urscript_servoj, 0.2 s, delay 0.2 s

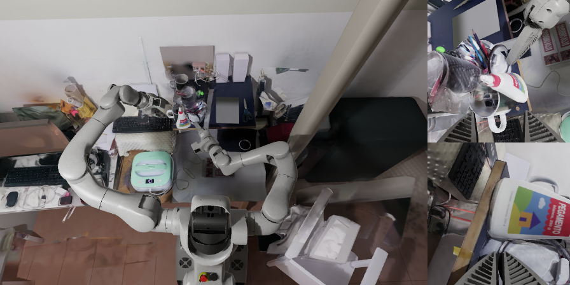R joints 35 -26 -118 -121 4 -66 -14, 631 117 379, 84 45 -31, 17 32 93, 6. L joints -98 68 140 -100 -34 9 -62, 593 261 567, 41 -34 -85, -87 12 -47, 58. Camera -183 -16 1597, 49 1 -87, 3 -100 0
servoj([0.6075, -0.4614, -2.0621, -2.1147, 0.0766, -1.1484, -0.2403]) # right
rq_move(243) # right
servoj([-1.7168, 1.1805, 2.4367, -1.7510, -0.5916, 0.1546, -1.0746]) # left
rq_move(132) # left

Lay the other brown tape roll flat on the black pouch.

servoj([0.6370, -0.4896, -2.0626, -2.1828, 0.0837, -1.1791, -0.2321]) # right
rq_move(255) # right
rq_move(128) # left
